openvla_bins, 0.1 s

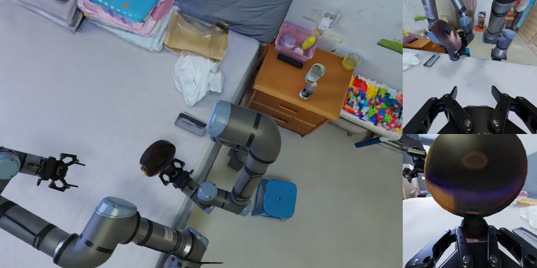R -189 136 1209, -75 -60 27, 66 -73 20, 50. L -508 178 1071, 72 33 61, -22 94 -25, 88. Camera 1341, 0 -26 -97

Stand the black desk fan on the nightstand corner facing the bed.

127 121 129 128 129 133 27 128 128 128 128 128 128 255
